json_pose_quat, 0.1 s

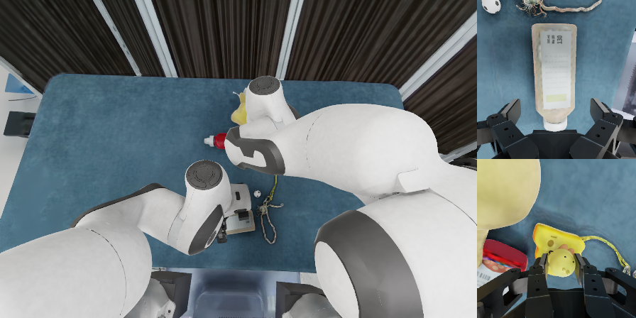R 480 -71 66, -10 -6 -99, -83 -54 12, 31. L 250 42 77, -13 -3 -99, -96 -23 14, 85. Camera 154 -30 863, 36 4 -93, 8 -100 -1
{"right": {"position": [0.480, -0.071, 0.066], "rotation": [0.050, 0.878, -0.476, -0.030], "gripper": 0.031}, "left": {"position": [0.250, 0.042, 0.077], "rotation": [0.053, 0.783, -0.618, -0.043], "gripper": 0.085}}

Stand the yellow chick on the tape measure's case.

{"right": {"position": [0.481, -0.070, 0.064], "rotation": [0.050, 0.877, -0.476, -0.027], "gripper": 0.000}, "left": {"position": [0.245, 0.040, 0.033], "rotation": [0.052, 0.783, -0.619, -0.041]}}
